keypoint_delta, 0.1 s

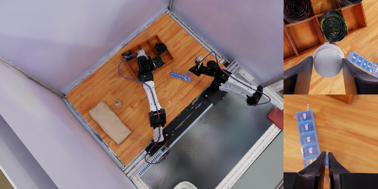R 376 1355 535, -78 46 43, 51 5 86, 4. L 66 1258 533, 15 63 76, 88 -43 19, 38. Camera 1467, 1 97 24, 100 -1 0

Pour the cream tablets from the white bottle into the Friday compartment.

R514510500528519529528517518 L509506522472528488487501495
